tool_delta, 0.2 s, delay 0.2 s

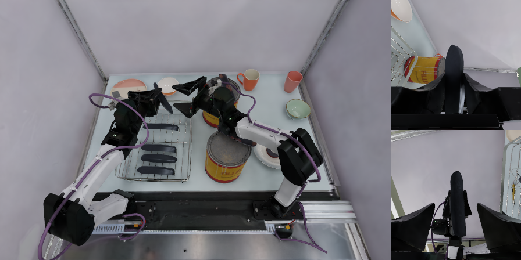R -84 632 533, -82 1 57, -7 99 -12, 87. L -158 631 541, 18 15 97, 12 -98 13, 37. Camera 953, -2 86 52, 100 2 0

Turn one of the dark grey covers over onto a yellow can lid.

R494489502506499499500 L498517498493495499488
